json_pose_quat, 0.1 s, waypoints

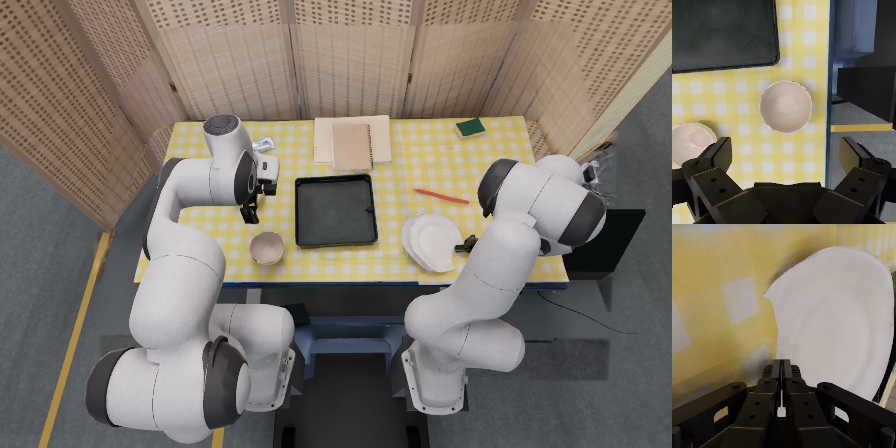R 349 -373 21, 20 74 -64, 15 63 76, 1. L 332 248 321, 1 -1 -100, -100 0 -2, 85. Camera -198 3 1233, 46 3 -89, 2 -100 -2
{"right": {"position": [0.349, -0.373, 0.021], "rotation": [0.058, 0.110, 0.900, 0.417], "gripper": 0.001}, "left": {"position": [0.332, 0.248, 0.321], "rotation": [0.001, -0.706, 0.708, -0.010], "gripper": 0.085}}

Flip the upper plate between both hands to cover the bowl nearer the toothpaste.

{"right": {"position": [0.337, -0.397, 0.055], "rotation": [0.050, 0.102, 0.901, 0.420], "gripper": 0.000}}
